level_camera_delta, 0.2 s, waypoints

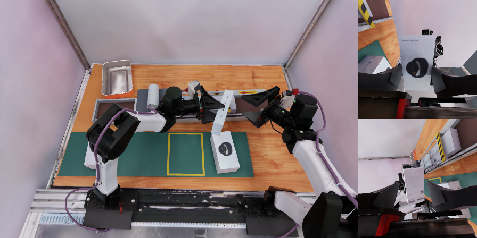R 240 629 427, -55 28 79, 26 95 -16, 85. L 145 651 415, 99 1 14, 1 -100 2, 79. Camera 855, -2 86 51, 100 2 0

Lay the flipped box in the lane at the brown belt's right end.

R496504500503496501501 L500503499499500501488
